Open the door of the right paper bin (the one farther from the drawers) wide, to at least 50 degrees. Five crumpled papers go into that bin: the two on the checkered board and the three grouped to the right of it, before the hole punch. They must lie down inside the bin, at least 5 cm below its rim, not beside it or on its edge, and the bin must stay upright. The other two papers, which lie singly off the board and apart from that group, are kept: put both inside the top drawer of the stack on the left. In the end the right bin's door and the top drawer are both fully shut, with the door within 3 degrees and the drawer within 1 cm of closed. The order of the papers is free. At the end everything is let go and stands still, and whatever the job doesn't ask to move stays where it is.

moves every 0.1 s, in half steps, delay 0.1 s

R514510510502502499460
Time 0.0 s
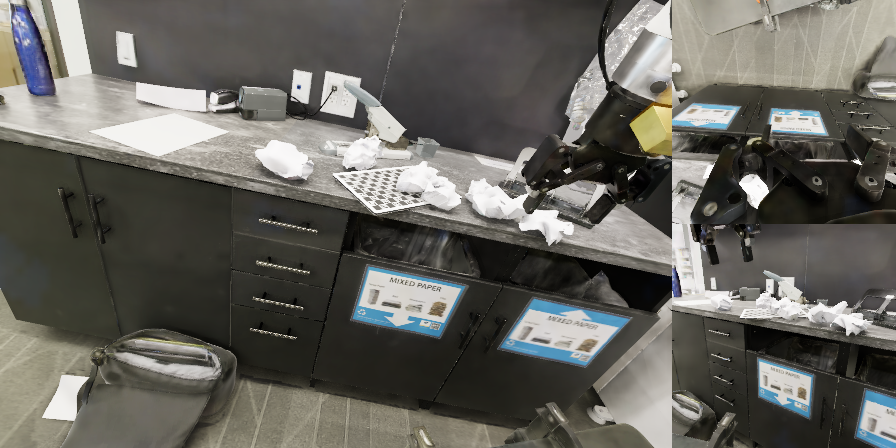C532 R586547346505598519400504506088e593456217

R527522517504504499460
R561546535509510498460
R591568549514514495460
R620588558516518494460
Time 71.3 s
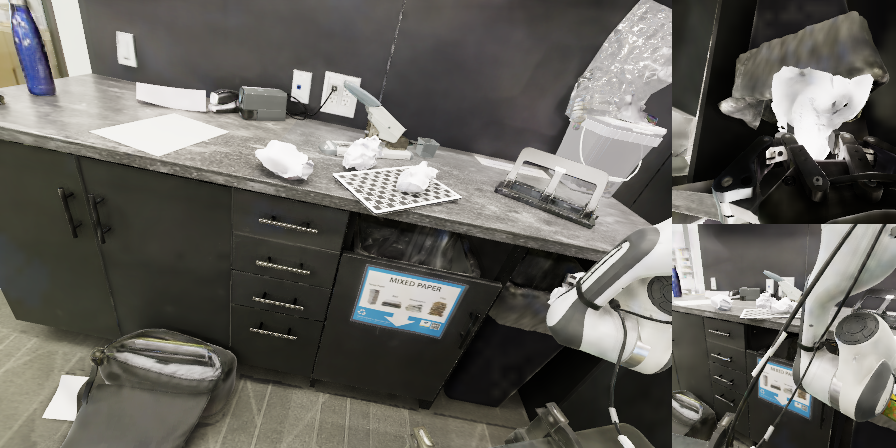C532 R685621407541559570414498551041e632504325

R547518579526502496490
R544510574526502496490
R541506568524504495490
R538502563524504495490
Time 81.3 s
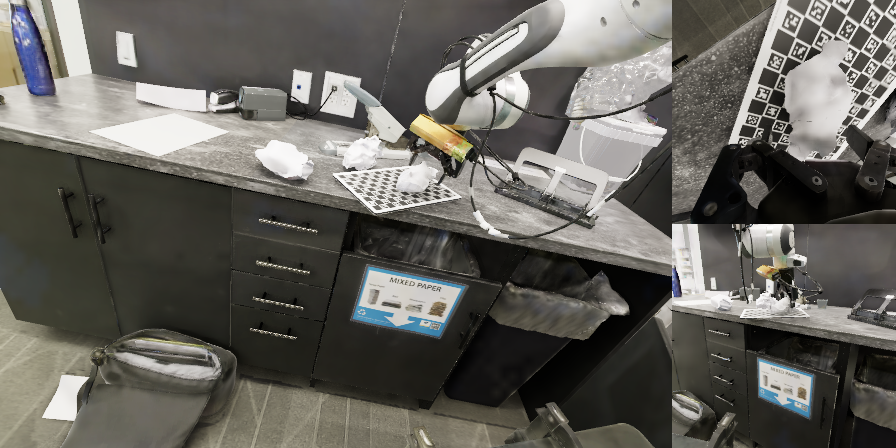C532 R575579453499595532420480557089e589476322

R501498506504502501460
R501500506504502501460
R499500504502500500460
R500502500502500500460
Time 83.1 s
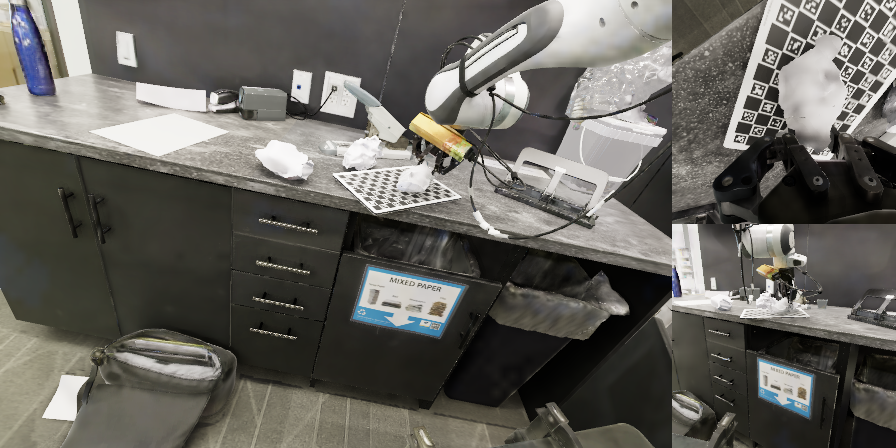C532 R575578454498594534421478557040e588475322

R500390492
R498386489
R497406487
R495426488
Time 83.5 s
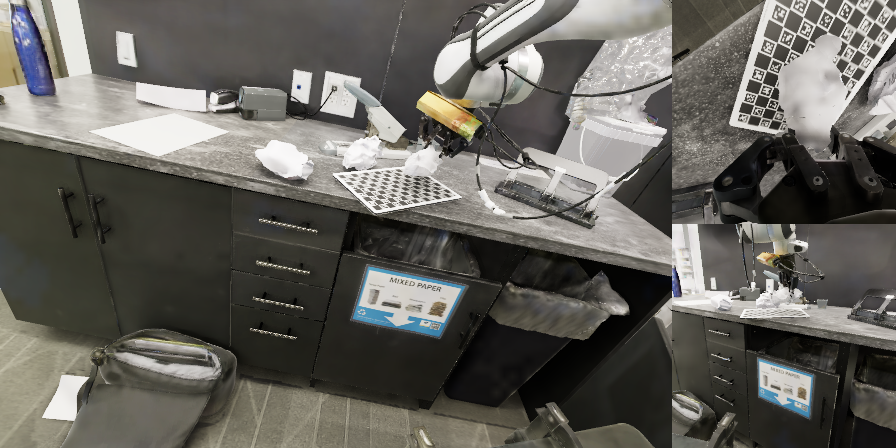C532 R576567454499594534421479557040e589472319

R492454492
R491474494
R491484496
R490488498
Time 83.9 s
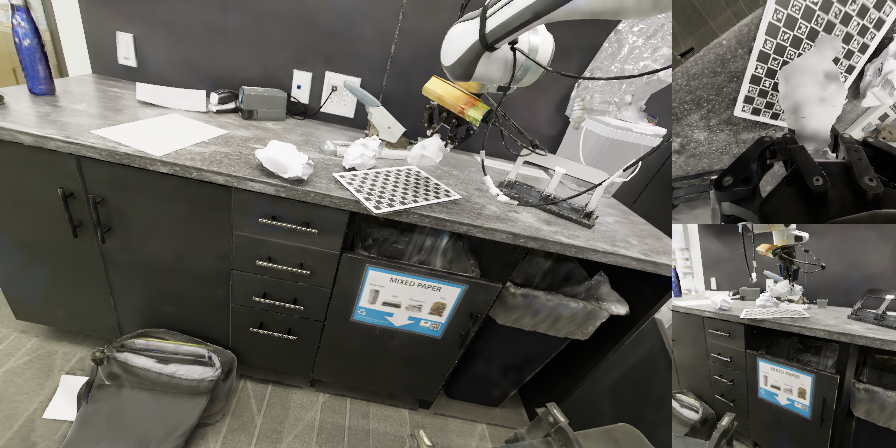C532 R576559453500594534421479558040e589469316

R490486498
R490486498
R490486498
R492488498
R496492499
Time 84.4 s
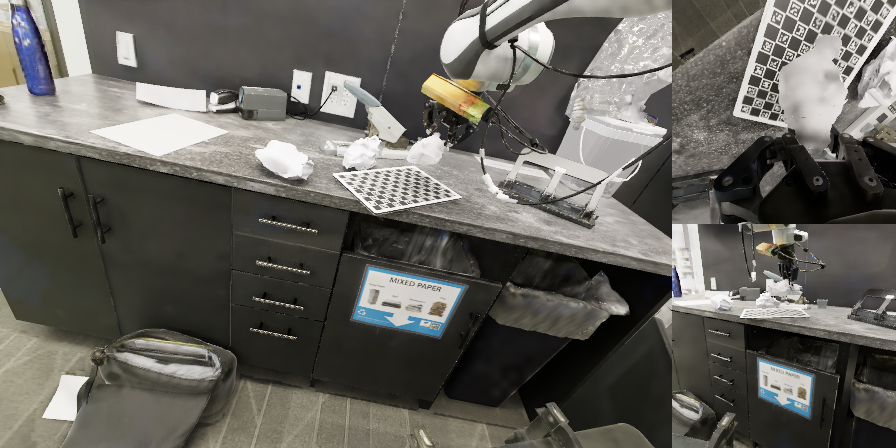C532 R575558453500594534421479558039e589469316

hold
hold
hold
hold
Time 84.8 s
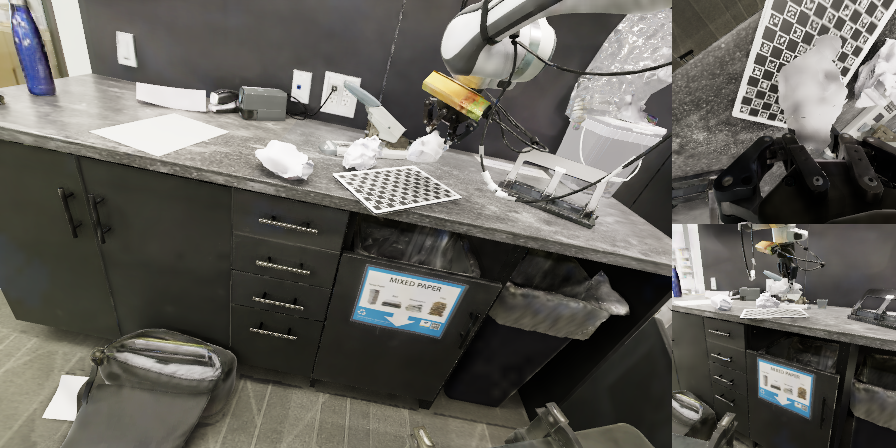C532 R575557453499594533421479557039e589468315

hold
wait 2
R513506489504500501490
R528510476508500502490
R558518448516500504490
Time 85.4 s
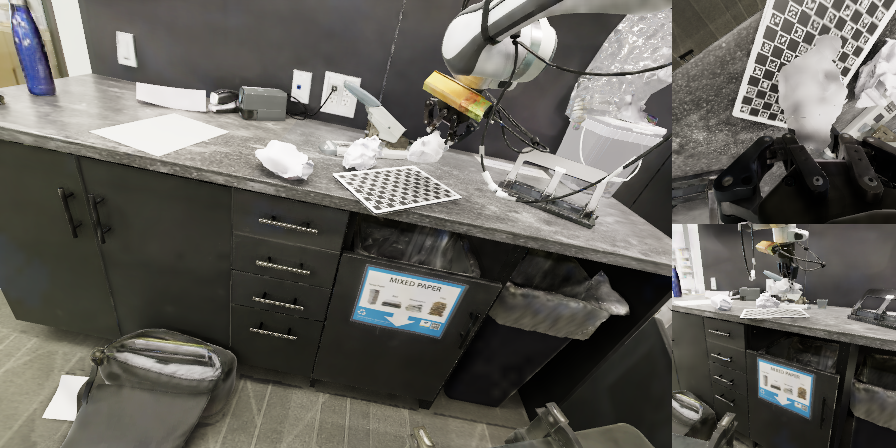C532 R576557452498594534421478557039e590468315

R582522423521498505490
R603524391526500502490
R612522369529502499490
R617520349531506493490
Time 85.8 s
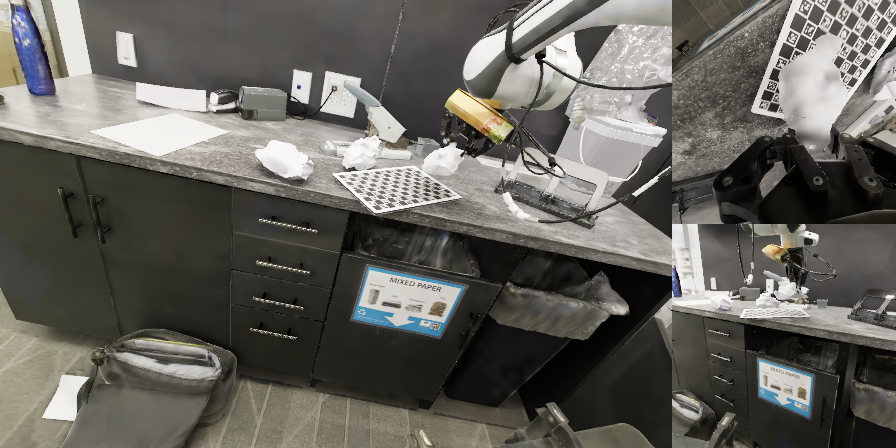C532 R588562446496590543421470554039e594463309

R615518339531508489490
R616516337530508485490
R616516337529510480490
R620518344526512479490
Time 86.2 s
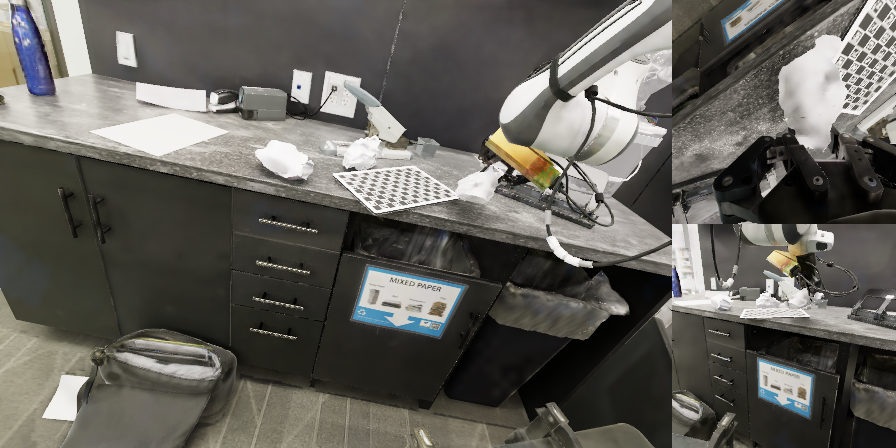C532 R605565430500584555422466553039e598456298

R621520348524512479490
R621524358521514480490
R621528367519514482490
R618538376516514485490
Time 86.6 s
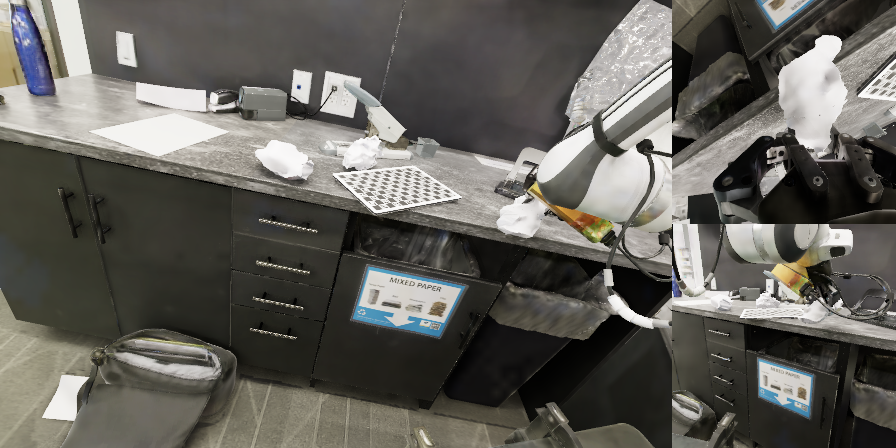C532 R628571407515575564423468556039e602453291

R618546387515514489490
R613570400512514495490
R608592411509512498490
R596616443505510503490
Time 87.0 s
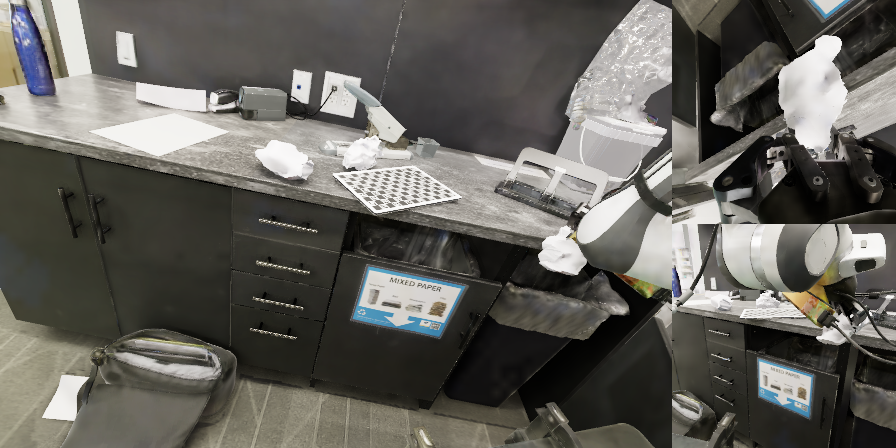C532 R648579389525571566426470561039e610455292

R588634470507506506490
R584638508509502506490
R586640535513500505490
R591626565518500500490
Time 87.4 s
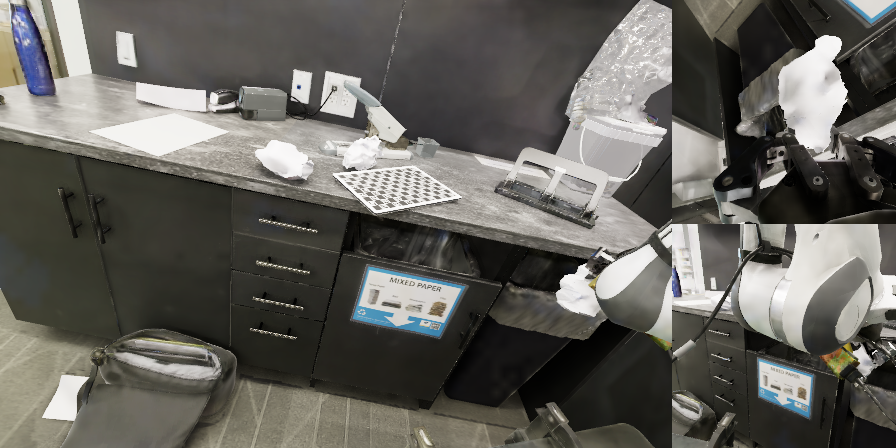C532 R660595381527572564429470564039e623464300

R595610585521498497490
R591586592524498494490
R589568592525498492490
R587554583525500490490
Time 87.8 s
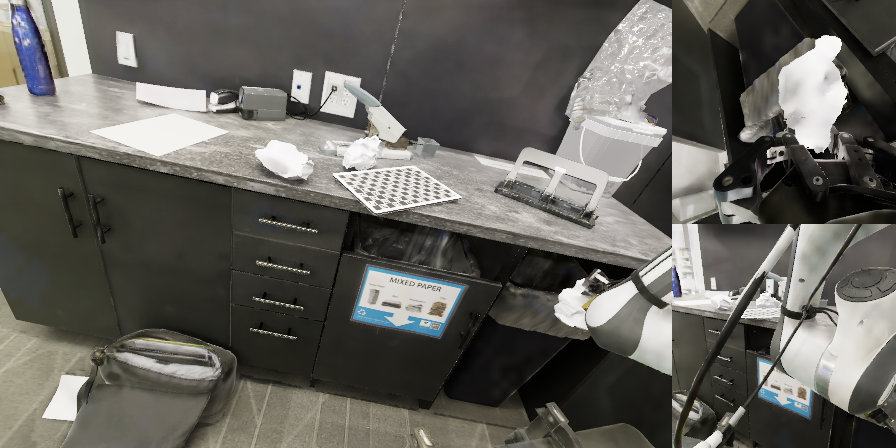C532 R676613390529568568430467563039e638485310

R587548575523502489490
R586546570522502487490
R585546566522504485490
R573536565522502485490
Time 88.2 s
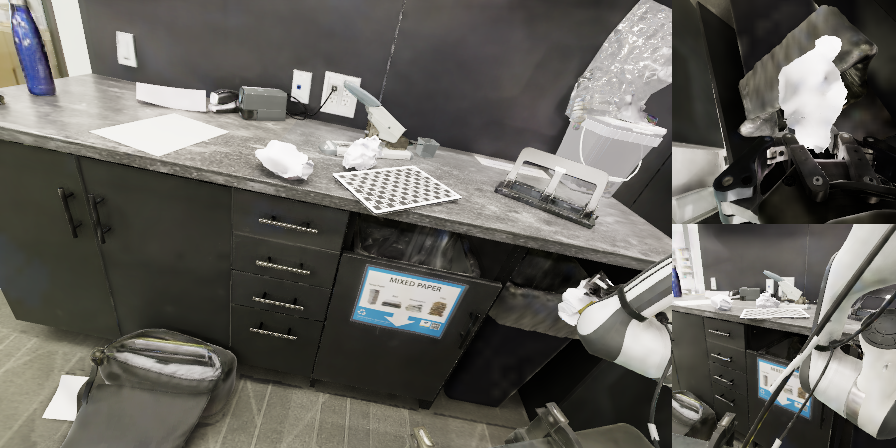C532 R689620399534561572430465562039e644500314

R563528565522502485490e524608512
R547516563522502487490e517594508
R536506562522502487490
R524498561521502489490
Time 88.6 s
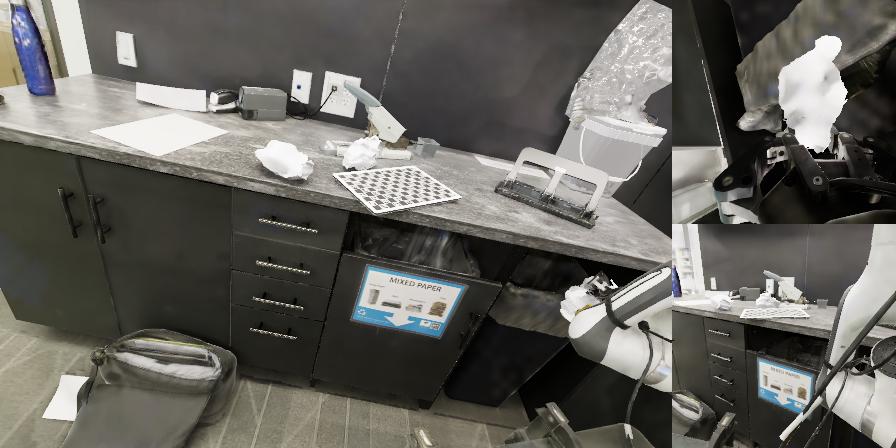C532 R698624407538554575429465561039e647512316

R517494564521500489490
R511492564519500488490
R507492565519500488490
R500494568519500488490
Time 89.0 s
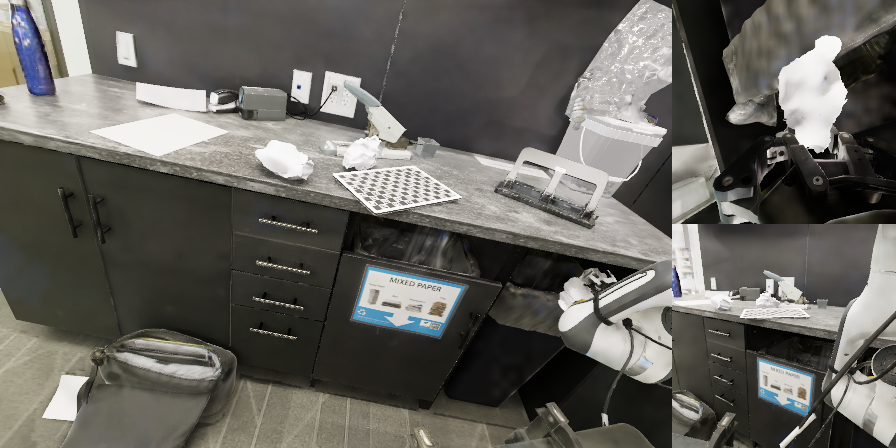C532 R702623415541547578429463560039e648520317

R494494568519500490490
R488496567519500490490e484572515
R484498566519500490490e483574512
R483502562516500492490
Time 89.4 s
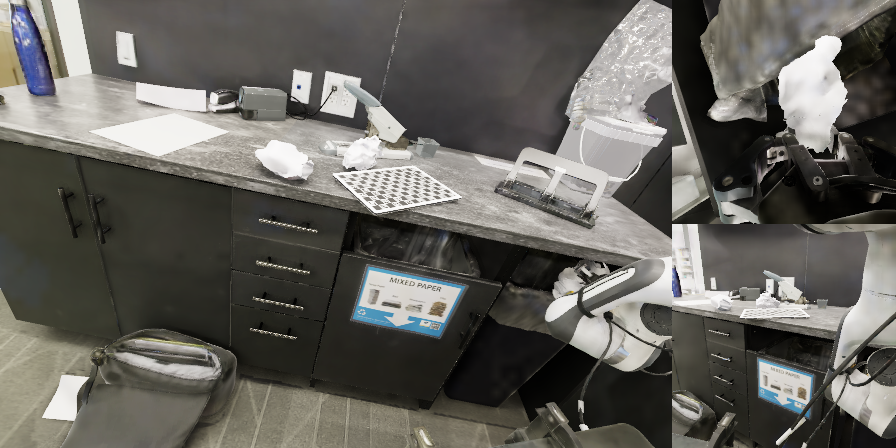C532 R702622424543541581428462558039e646527319

R484506558516500492490
R485508554514500491490
R482510555514500493490
R481510553512502493490
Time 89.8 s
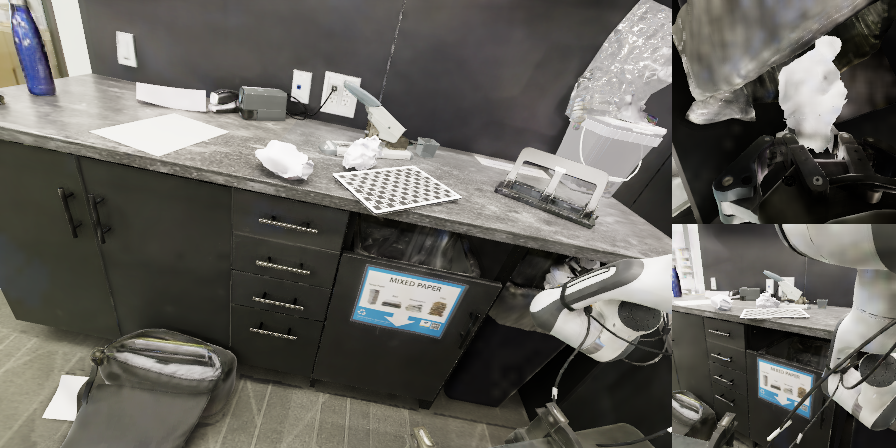C532 R700622431544535583427460556039e644534320

R479512553512502495490
R480512549510502494490
R483512545510504494490
R488512540508504494490
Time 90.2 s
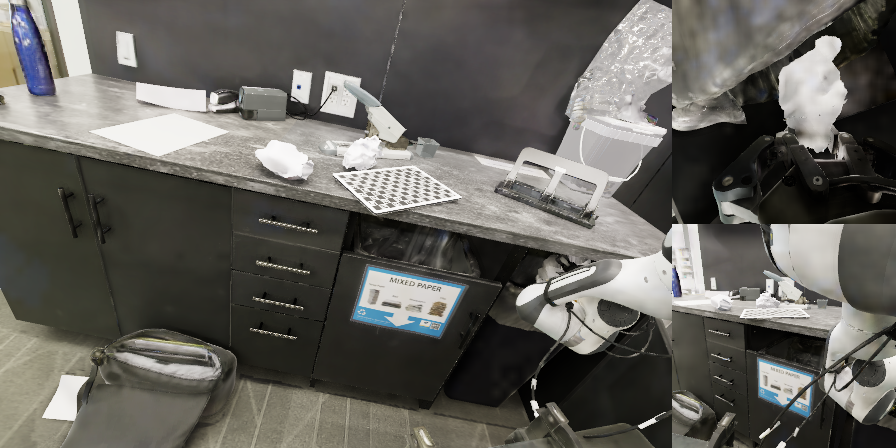C532 R699624438545532583428458555039e640542322

R489512536508504494490
R494512534508504494490
R499510529508504494490
R505508524508504494490
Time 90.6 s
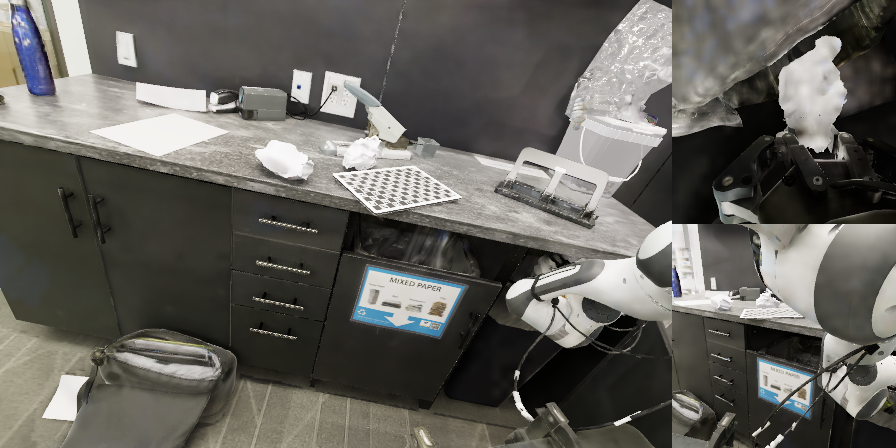C532 R698625442548529583429458556039e636548323

R507506520508504494490
R503504515508504494540
R495504511505502495540
R490504508505500495540
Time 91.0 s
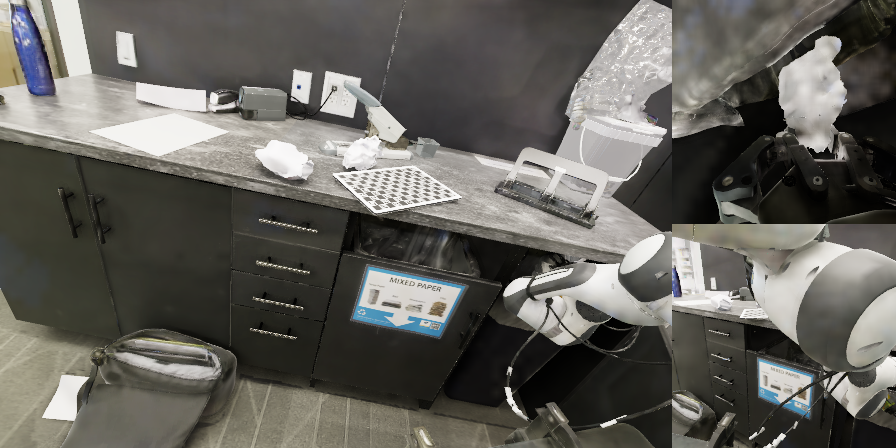C532 R701626444551527582430457557042e633555323

R486502507503498497540
R486502507503498497531
R486502509503498497523
R486502507501498496514
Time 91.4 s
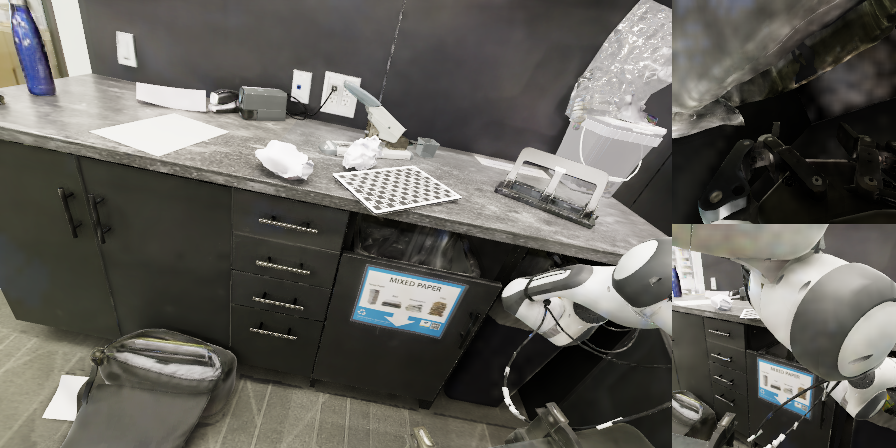C532 R701626444551526582430457557075e632557322

R489502503500498498506
R496500501
hold
R502496499
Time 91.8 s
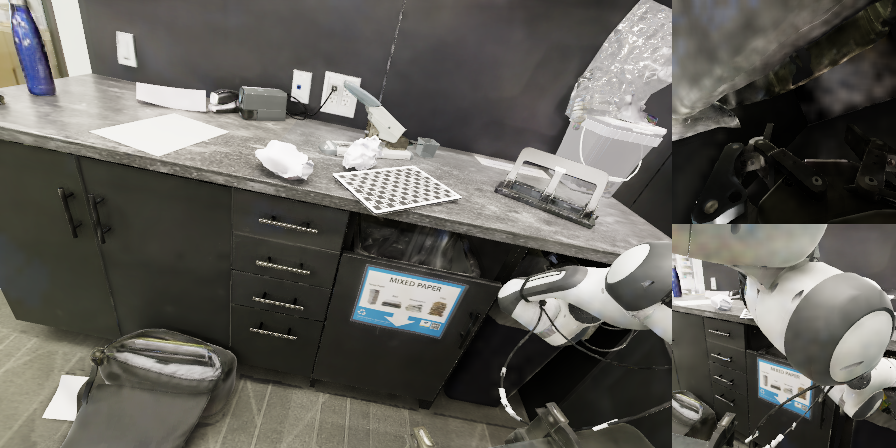C532 R699626445551525582429458556086e631558322

hold
hold
hold
hold
hold
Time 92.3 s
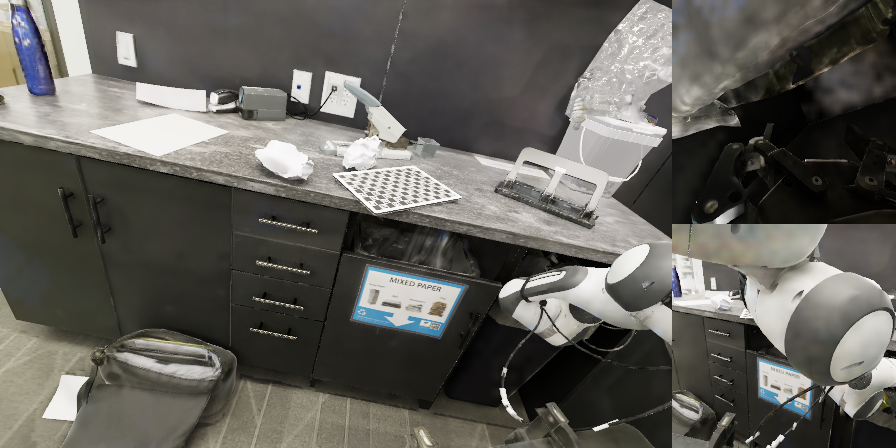C532 R700626445551525582429458557086e631558322

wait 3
R499502485497502503500
R500506473495504505500
R496512458492504508460
R492514449487504509460
R480518431481504512460
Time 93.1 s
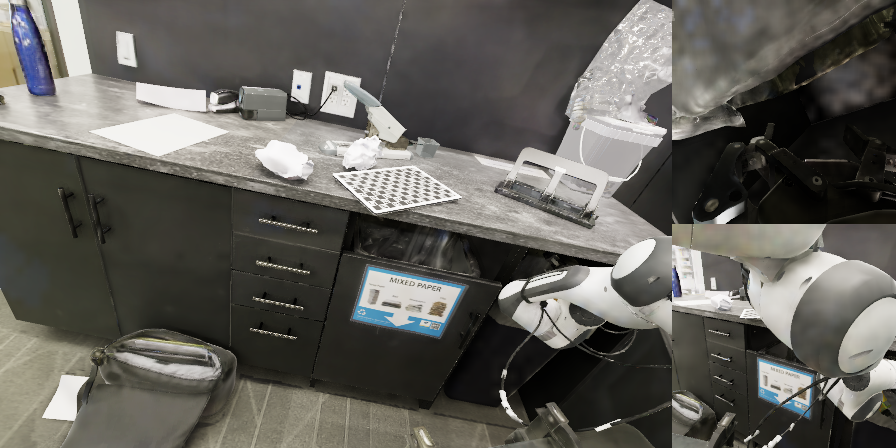C532 R699627442552526581431457558079e632555323

R470520419476504515460
R460514402471504518460
R455508388466502521460
R460496367460502519460e529318499
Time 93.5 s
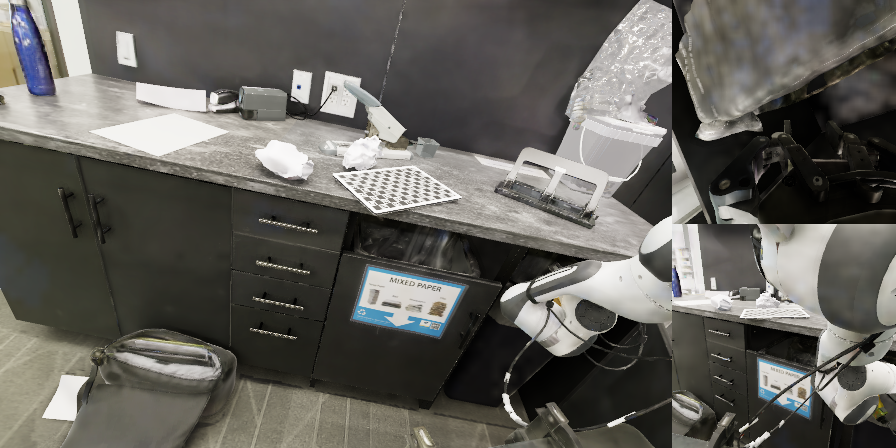C532 R697631432553536577435458564043e637543324

R464484349458500519462e525310490
R477468330455500518471
R486458313453500517480
R501456309450500519489
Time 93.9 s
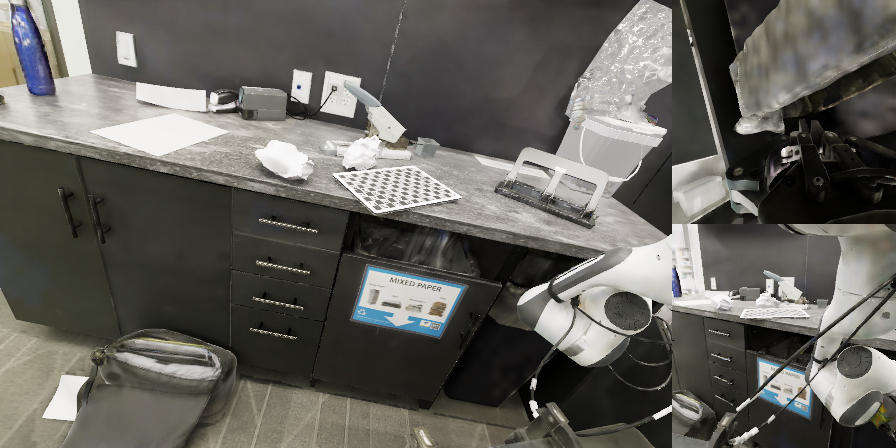C532 R697630413552550569438467571007e641522322

R511456309448498520500
R523458318445494522500
R529462328443490523500
R539468339444486526500
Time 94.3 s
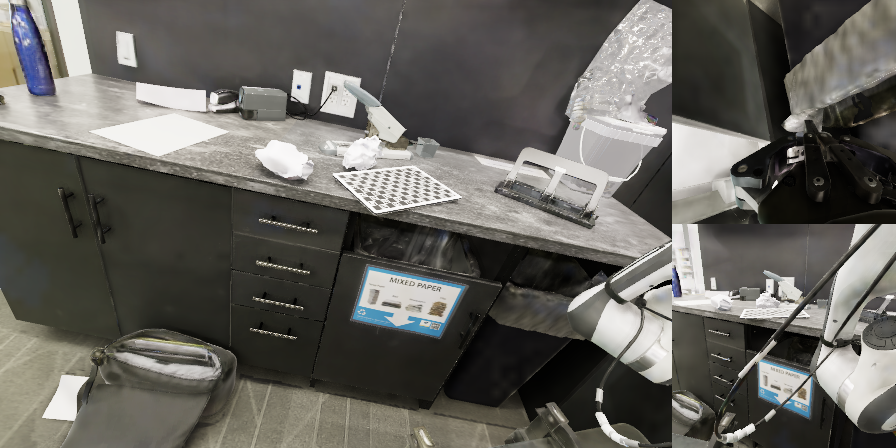C532 R705625386549569553442481579000e644500314

R547474347444484526500
R556484355448482527500
R564492361451482525500
R560512379457480525500
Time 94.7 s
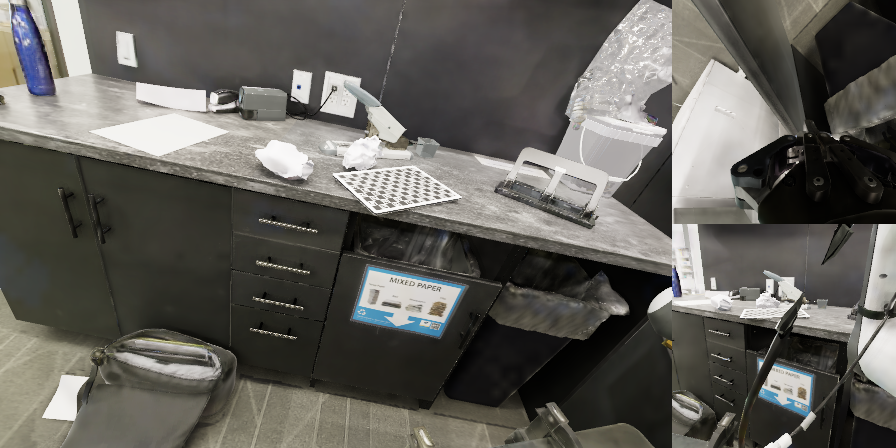C532 R717623361538586533440496580000e646484300

R560530397461480526500
R543552434472480524500
R531568464480482522500
R518576494489484520500
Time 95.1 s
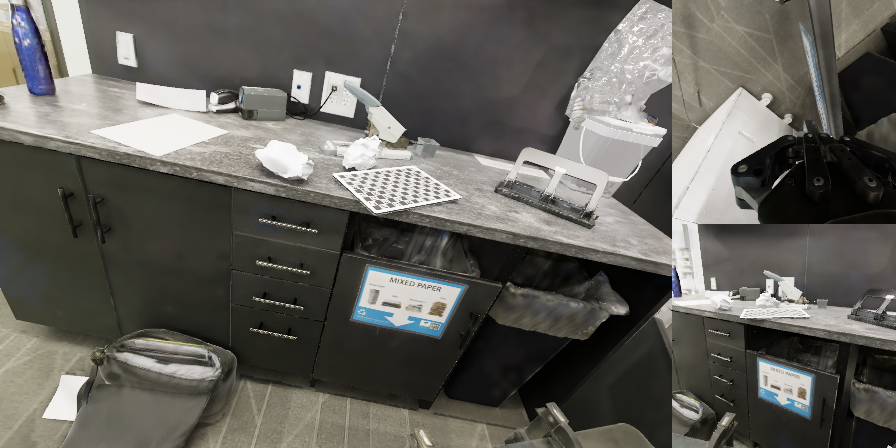C532 R726626340526595517436504577000e651481290

R510582511494486517500
R508580525497488514500
R507576529499488512500
R497554536500488508500
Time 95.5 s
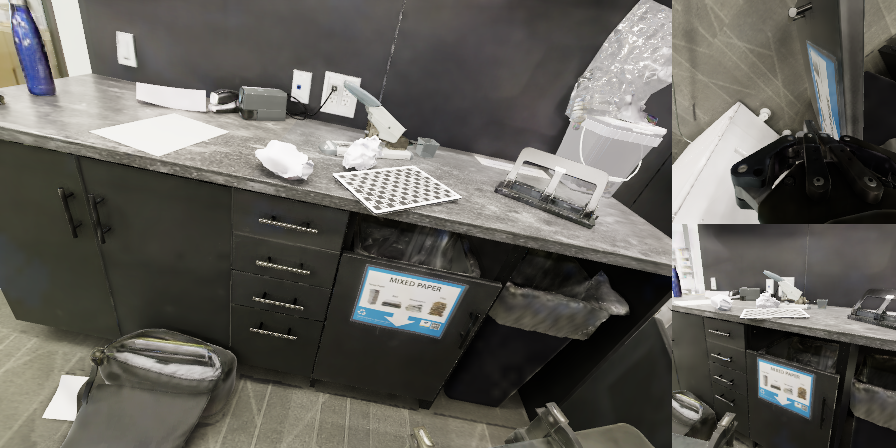C532 R727637337517598513433502574000e657487288

R488532540501490504500
R479516544501490502500
R470504548502492500500
R463502551502492499500
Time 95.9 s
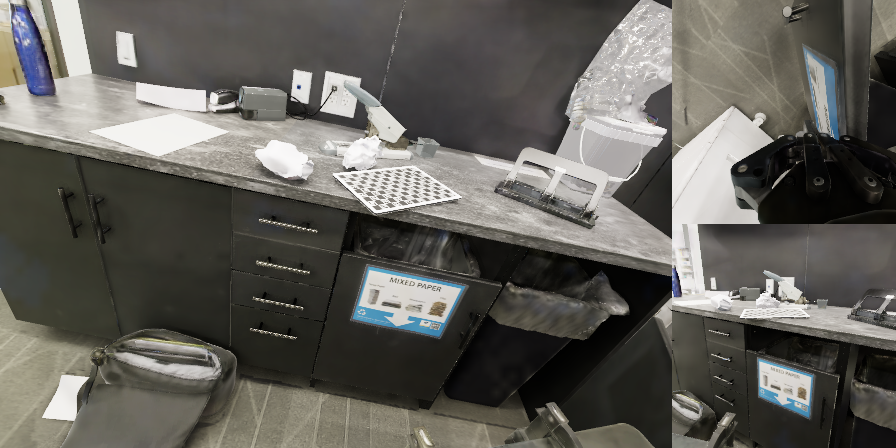C532 R726642339515598513432500573000e659492288

R457502549502492499500
R454500546503494497500
R455498543503494497500
R441496549505492495500
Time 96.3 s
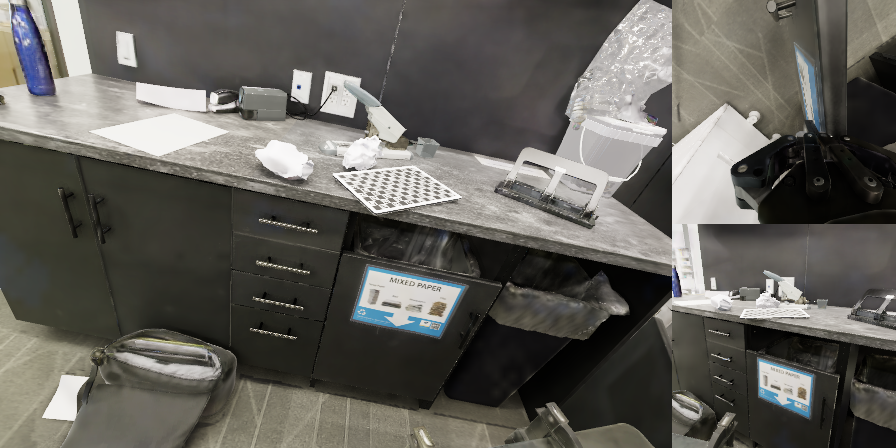C532 R722642343515598515430500571000e658492291

R428494559507490496500
R406494582510488492500
R389492601511484490500
R382492622513482489500
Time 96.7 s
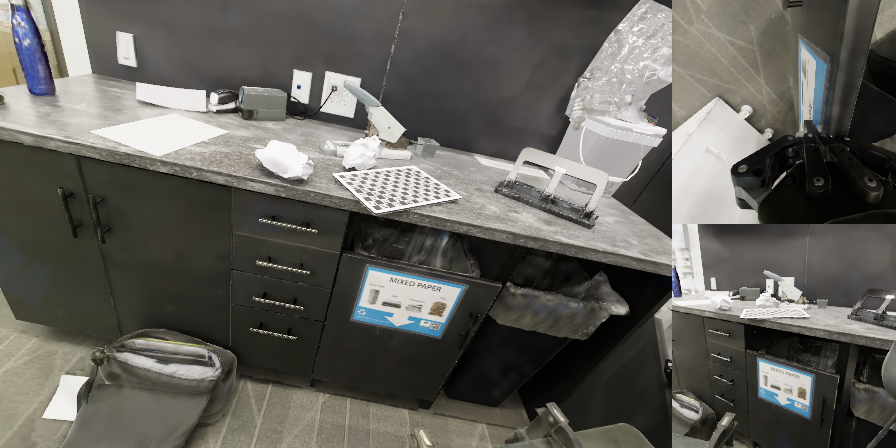C532 R715643349517597519428500569000e655492295

R378492637513482489500
R388492648517482488500
R399494653517482488500
R419500655522482487500
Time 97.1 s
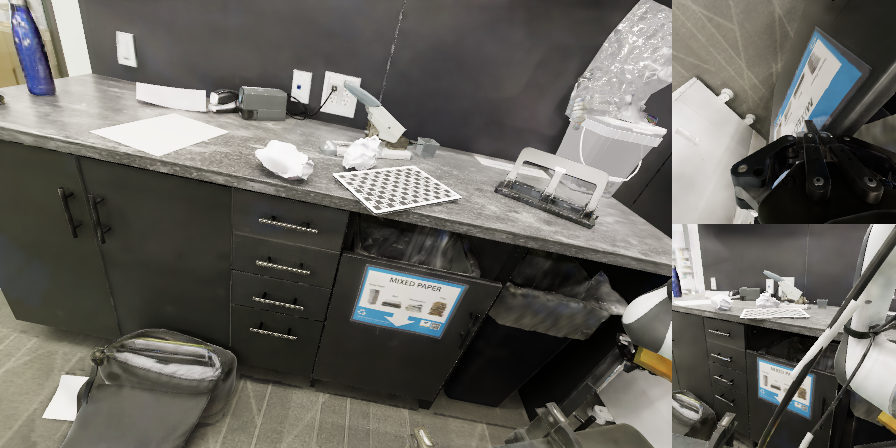C532 R698642369522593528421500562000e646492308

R438504656522482485500
R461510643522486487500
R477514630519488488500
R488514608517490490500
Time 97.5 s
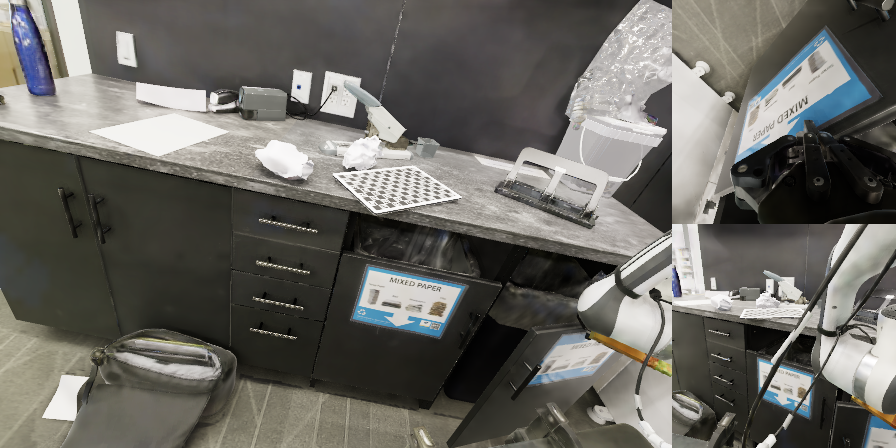C532 R688640388525588539416500555000e639496317

R494514591514492491500
R498514578512494493500
R497512573510494494500
R497512571510494494500
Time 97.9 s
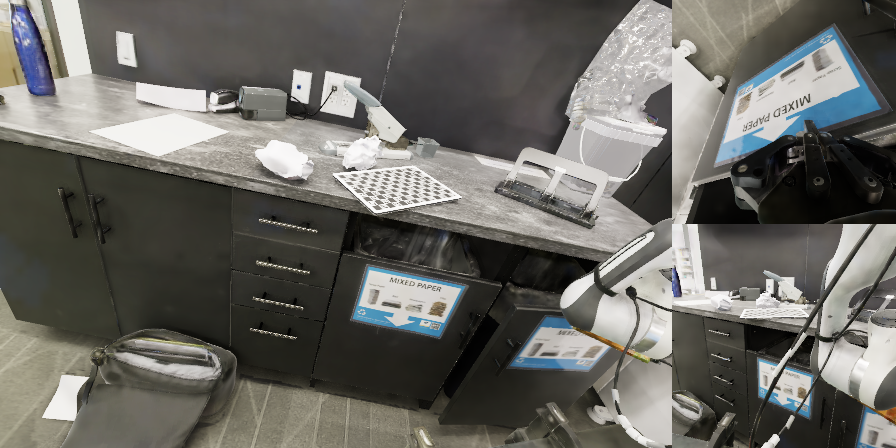C532 R687641399527585545415500552000e638501321

R497510573509494496500
R495510571509494496500
R495510571509494496500
R492510560509494498500
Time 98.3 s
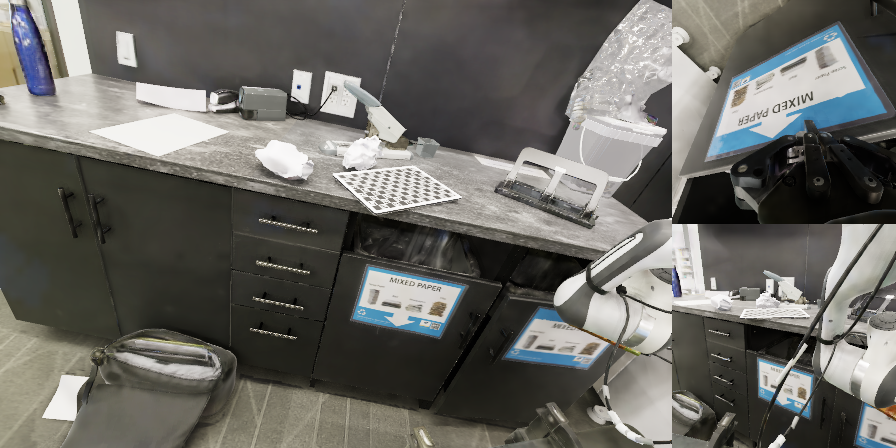C532 R688641405528583548414500550000e637505322

R491510547507496498500
R489510536504496499500
R489510530
R488508526
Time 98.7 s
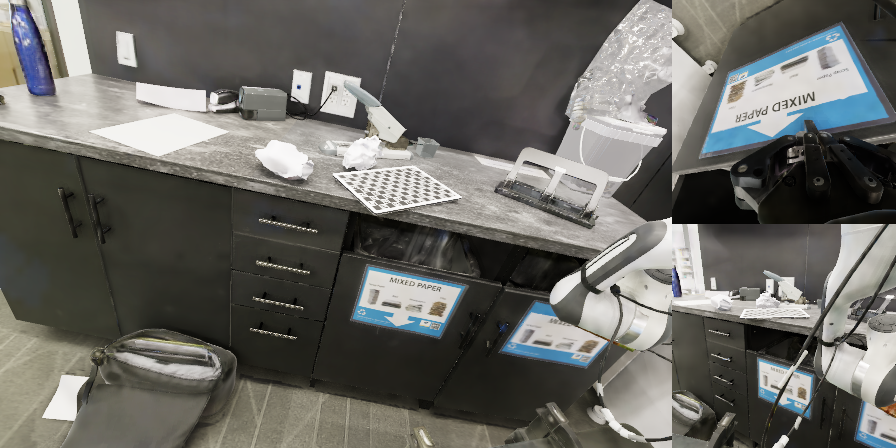C532 R689641409529582550413500550000e637507323

R488508524
R489508522
R490506516
R493504511
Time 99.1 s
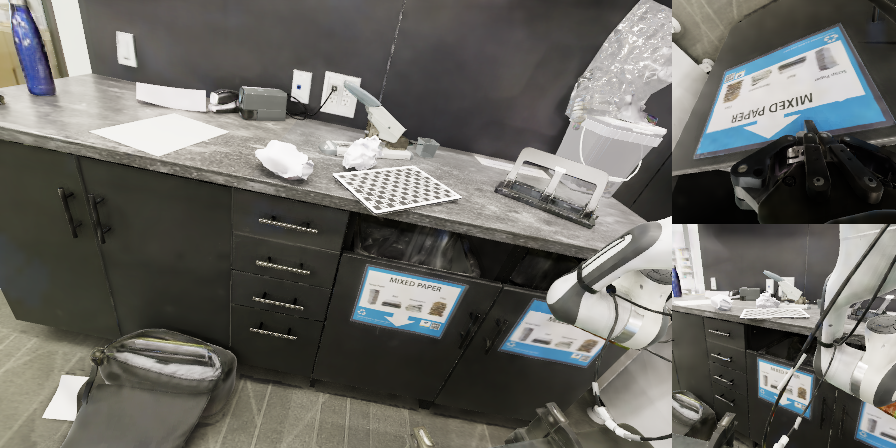C532 R687642411529581551413500549000e637509324

R499500504
hold
R501496502
R501496502
R501496502
R501496502
R501496502
R501496502
R501496502
R501496502
R501496502
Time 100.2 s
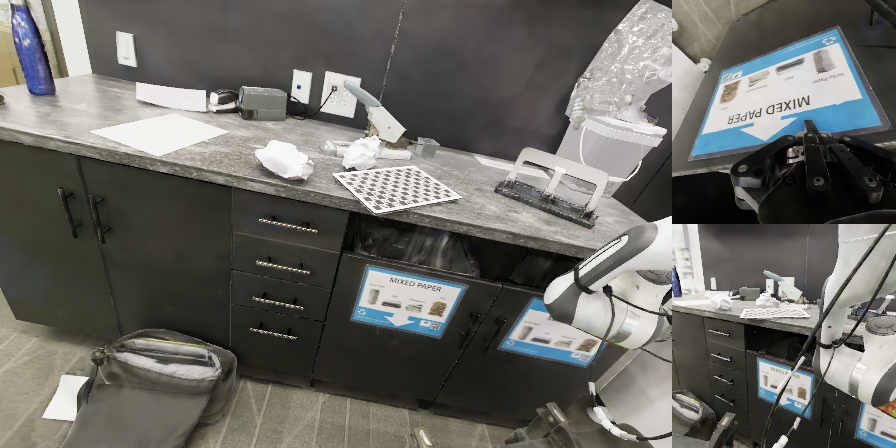C532 R687642412528581551413500548000e636509324

R501496502
R501496502
R501496502
R496480491
R490464481500500498500
R464432462501496494536
R435402445502492492536
R378390433500482490534
R333392425497474489526
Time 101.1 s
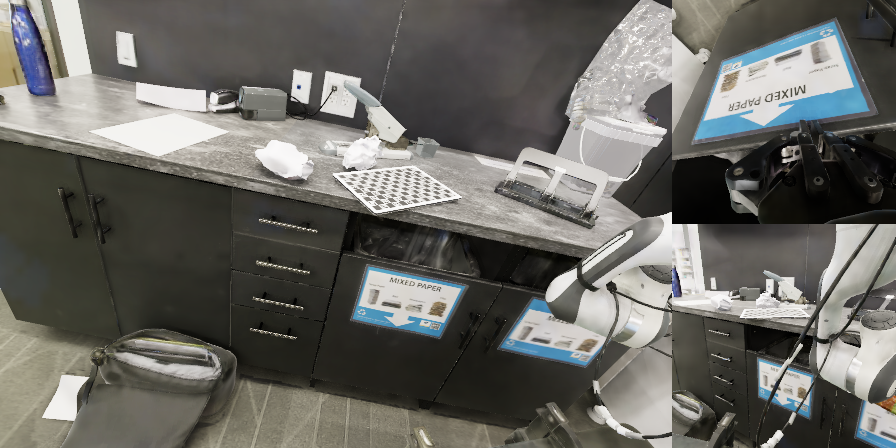C532 R684634411530578555411501546015e634504324

R300412417491466486517
R288428414490460483509
R287440418489456479500
R294446423489452477500
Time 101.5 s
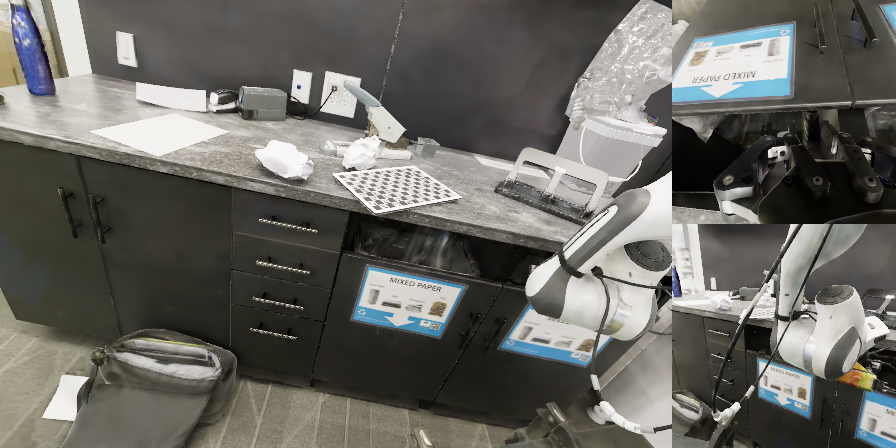C532 R655621409524574562404508528037e621490324

R301450431492448473500
R305450438493446471500
R308454443495444468500
R310456450496444466500
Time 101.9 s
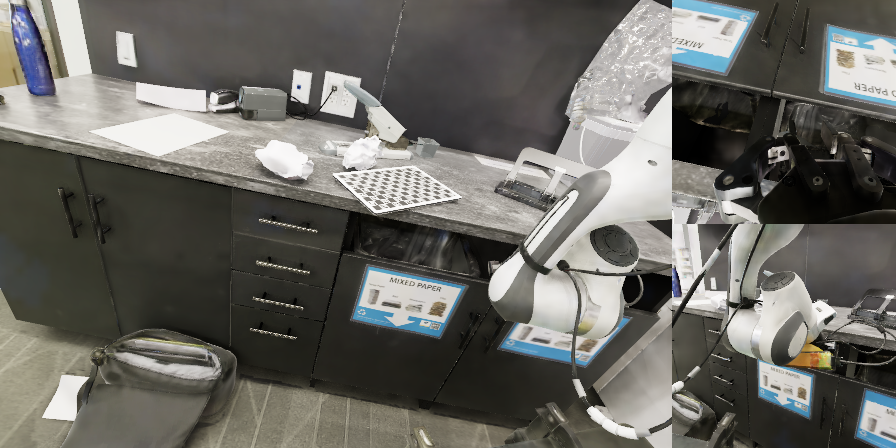C532 R626615406516572567402519503037e606483326

R311460456498442465500
R312462463500442465500
R314466469503440464500
R317470474503440464500
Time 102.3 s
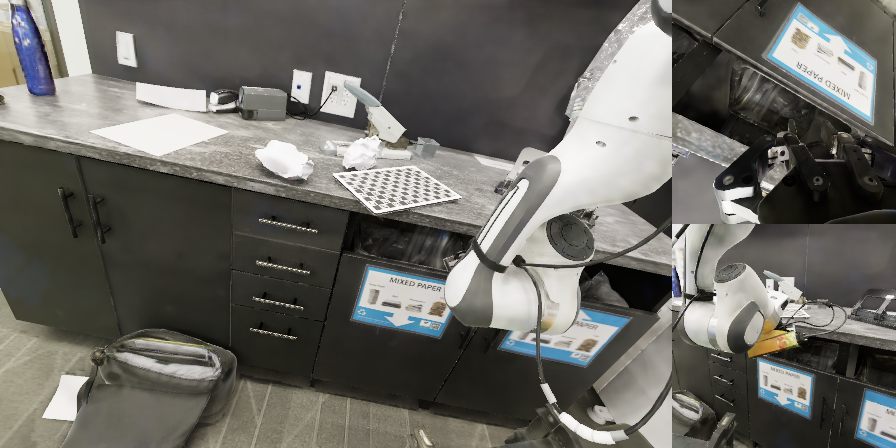C532 R590608405504569573412537470037e587479324

R317478474505440462500e385488466
R316482476507440463500e387496464
R321500475507440465500
R325516474507442465500
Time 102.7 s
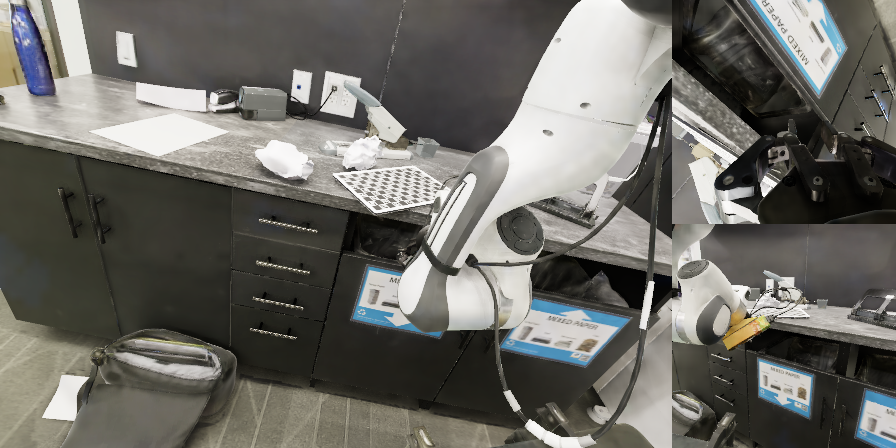C532 R557605403491566575434553446037e570478320

R331524486508444469500
R333530501509448471500
R350520534512454474500
R362510559514460475500
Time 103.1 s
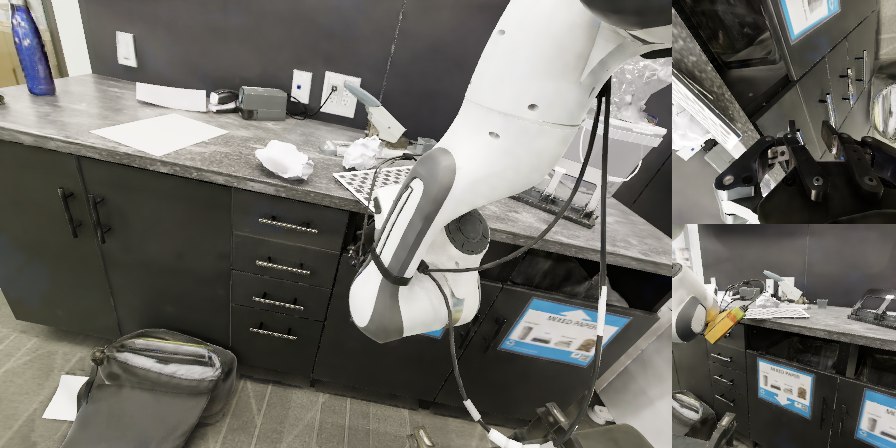C532 R531604401478564574458562434037e558480317

R389510568513468479500e442546494
R408514566511474482500
R425526554508478485500
R436534544505480487500
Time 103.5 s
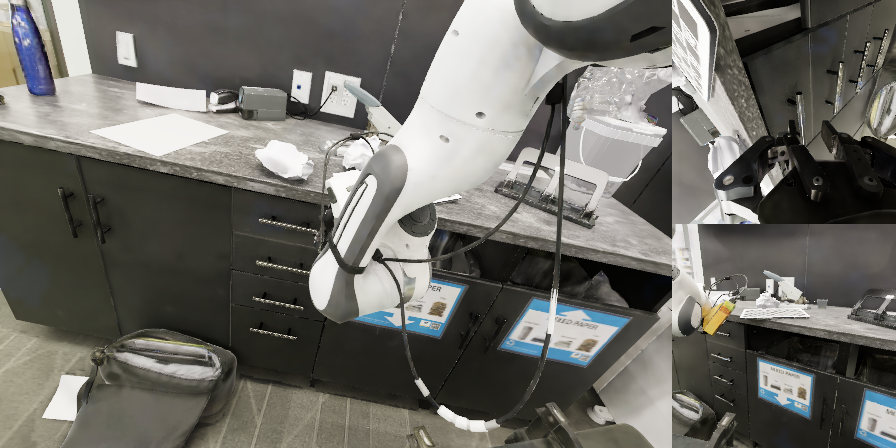C532 R509603409470560574477571433037e550485315

R445544540503482486500
R451550540501484486500
R458556545499488487500
R465560549499490487500
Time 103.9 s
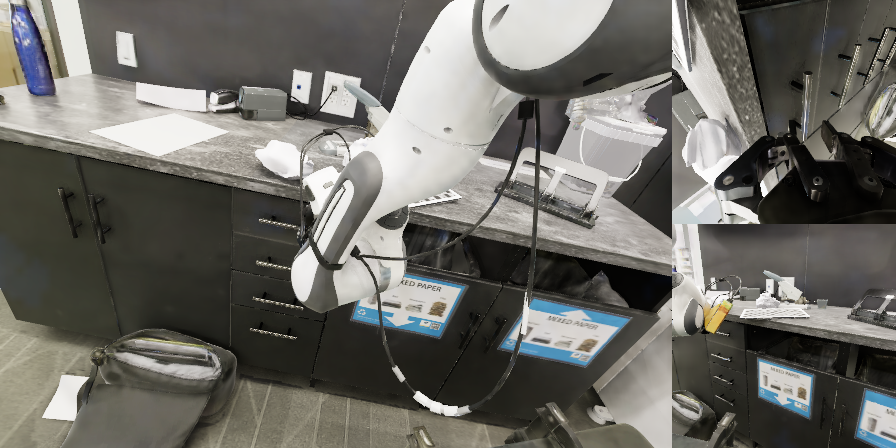C532 R497606416466560573487574434037e546493317

R475562552498494489500
R481564551500496492500
R485560546499496494500
R488558540
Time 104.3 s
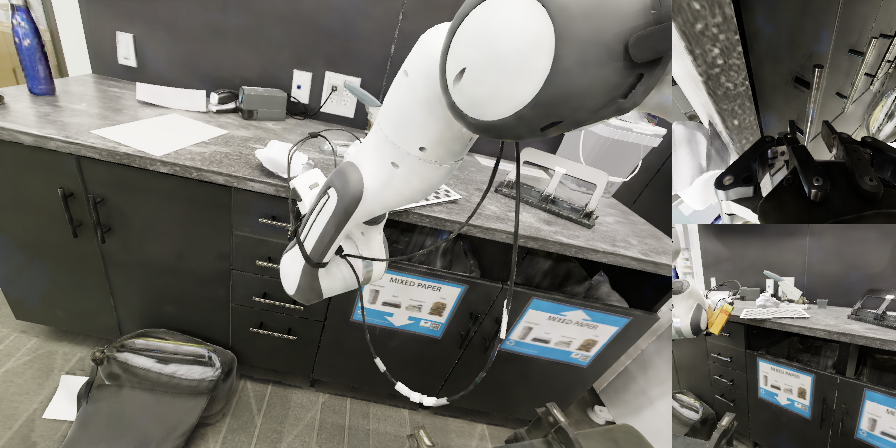C532 R492612424466560572490574433037e544500319

R495546528
R502534517
R508526508
R512522501
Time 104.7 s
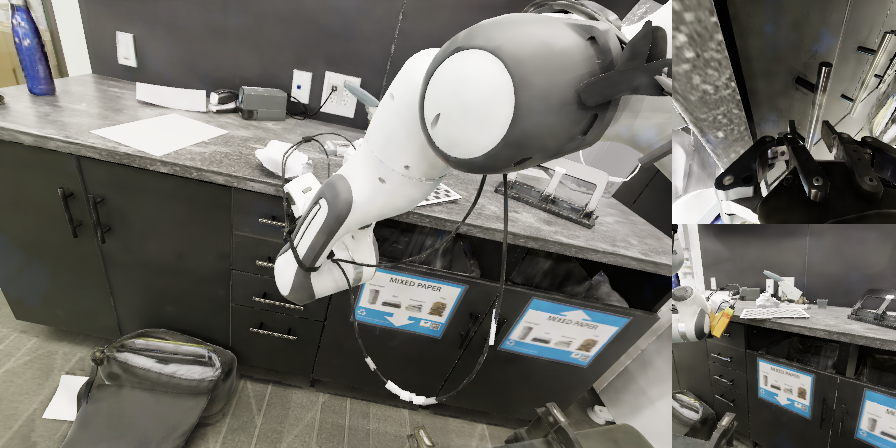C532 R490616428466560572491575434037e543506321

R513518499497500497463
R509512496496502499463
R505506497498502500466
R501500496498502501475
